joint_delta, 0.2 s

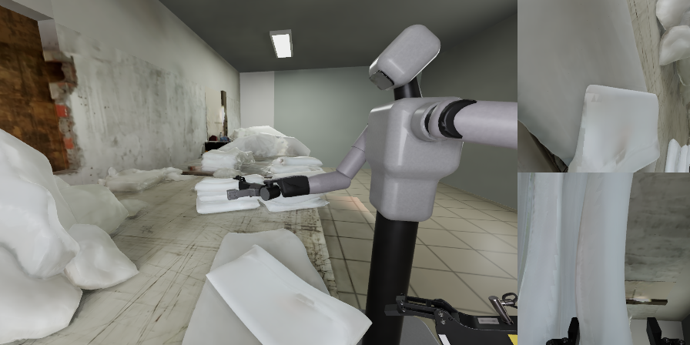R joints 33 -7 -18 -48 -75 56 -10, 665 -241 140, 78 -62 -6, 4 -4 100, 58. L joints 79 36 -58 -97 -122 58 -19, 179 499 124, 77 -38 -52, 46 -23 86, 69. Camera 350 794 426, 18 -96 -20, -98 -18 0

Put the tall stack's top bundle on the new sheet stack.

R503491514525508491464461 L500500500500500500500501
